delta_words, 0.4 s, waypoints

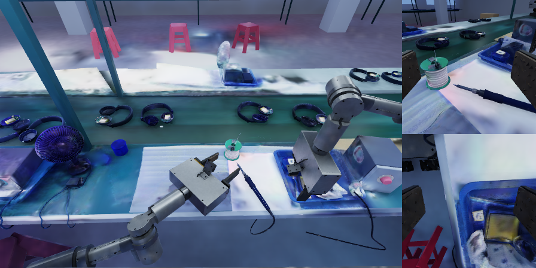R 299 520 329, 0 100 1, 6 -1 100, 78. L 75 479 377, 72 15 68, 69 -1 -73, 78. Base. Camera 623, 0 68 74, 100 0 0

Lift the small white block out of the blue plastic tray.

R tipaway 0 L right 0 B518492500
